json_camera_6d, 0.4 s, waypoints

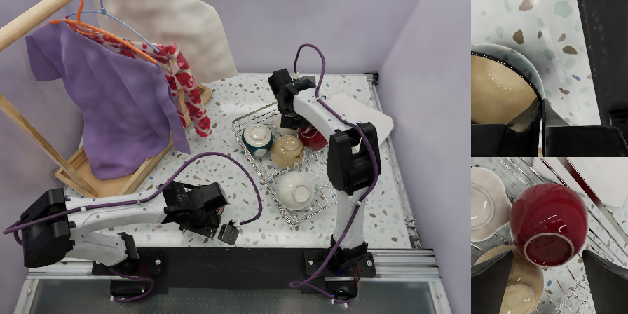R 238 -102 1011, 52 3 85, 85 9 -52, 84. L -111 190 902, 21 41 89, -34 88 -33, 4. Camera 952, 0 -48 -87
{"right": {"position": [0.238, -0.102, 1.011], "rotation": [0.091, -0.996, -0.018, 0.850, 0.087, -0.520], "gripper": 0.084}, "left": {"position": [-0.111, 0.190, 0.902], "rotation": [0.918, 0.227, -0.326, -0.335, 0.883, -0.328], "gripper": 0.004}}

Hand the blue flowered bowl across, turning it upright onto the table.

{"right": {"position": [0.238, -0.103, 1.009], "rotation": [0.096, -0.995, -0.018, 0.849, 0.091, -0.520], "gripper": 0.084}, "left": {"position": [-0.111, 0.190, 0.902], "rotation": [0.919, 0.229, -0.321, -0.337, 0.880, -0.335], "gripper": 0.000}}
